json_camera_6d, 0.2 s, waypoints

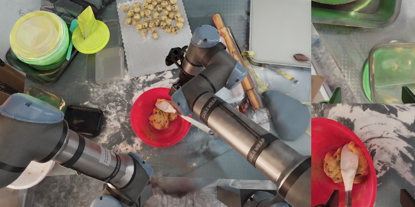R 101 -45 925, -14 48 87, 71 -56 43, 88. L -609 -47 992, 24 33 91, 88 31 -35, 88. Camera 1013, -8 -28 -96
{"right": {"position": [0.101, -0.045, 0.925], "rotation": [-0.689, -0.676, 0.262, 0.711, -0.559, 0.426], "gripper": 0.088}, "left": {"position": [-0.609, -0.047, 0.992], "rotation": [0.398, -0.891, 0.220, 0.884, 0.308, -0.351], "gripper": 0.088}}

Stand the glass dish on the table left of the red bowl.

{"right": {"position": [0.103, -0.044, 0.930], "rotation": [-0.688, -0.677, 0.262, 0.711, -0.559, 0.425], "gripper": 0.048}, "left": {"position": [-0.607, -0.044, 0.996], "rotation": [0.396, -0.891, 0.220, 0.885, 0.306, -0.351], "gripper": 0.050}}
